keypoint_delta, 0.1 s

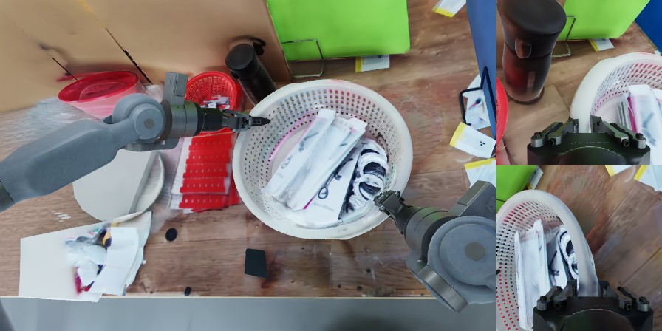R -33 752 256, -34 78 53, 51 62 -59, 28. L -262 762 491, 58 76 29, 75 -35 -56, 17. Camera 859, -33 84 43, 93 37 0

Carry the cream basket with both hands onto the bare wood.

R500505500513518484484483517 L500509500487508510512496491
